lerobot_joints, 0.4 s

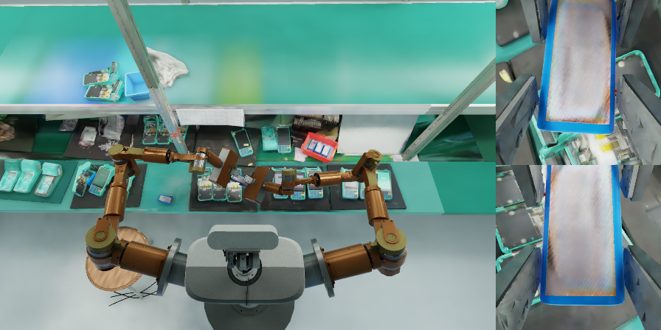R joints 163 -74 -154 -113 40 69 36, 392 21 157, 44 64 -63, 89 -42 20, 36. L joints 15 71 -17 -108 -71 70 16, 407 60 174, 6 -40 -91, -91 36 -22, 35. Camera -137 -21 1327, 46 2 -89, 1 -100 -1
{"right_j1.pos": 162.8, "right_j2.pos": -74.5, "right_j3.pos": -154.4, "right_j4.pos": -112.5, "right_j5.pos": 40.2, "right_j6.pos": 68.5, "right_j7.pos": 35.8, "right_grip.pos": 42, "left_j1.pos": 15.2, "left_j2.pos": 70.9, "left_j3.pos": -16.6, "left_j4.pos": -107.7, "left_j5.pos": -70.7, "left_j6.pos": 69.7, "left_j7.pos": 16.0, "left_grip.pos": 42}

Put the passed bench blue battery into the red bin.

{"right_j1.pos": 162.8, "right_j2.pos": -74.5, "right_j3.pos": -154.4, "right_j4.pos": -112.5, "right_j5.pos": 40.4, "right_j6.pos": 68.5, "right_j7.pos": 35.8, "right_grip.pos": 32, "left_j1.pos": 15.2, "left_j2.pos": 70.9, "left_j3.pos": -16.6, "left_j4.pos": -107.7, "left_j5.pos": -70.7, "left_j6.pos": 69.7, "left_j7.pos": 16.0, "left_grip.pos": 88}
